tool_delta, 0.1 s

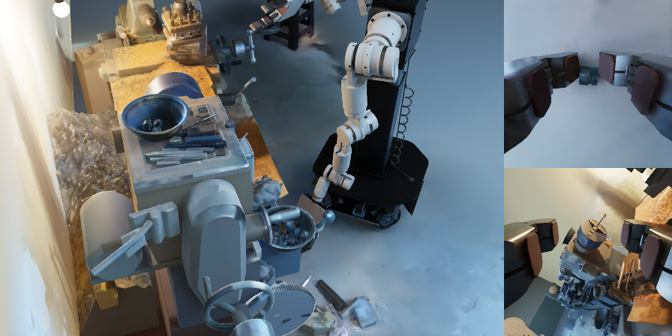R 32 1225 2280, -66 -8 -75, -39 89 25, 101. L 215 2239 1881, -28 93 -25, -65 0 76, 30. Base. Head 10 62. Camera 2258, 0 67 74, 100 0 0

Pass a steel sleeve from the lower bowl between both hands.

R500500500500500500500 L499500500500500500496 B500500500 E500499
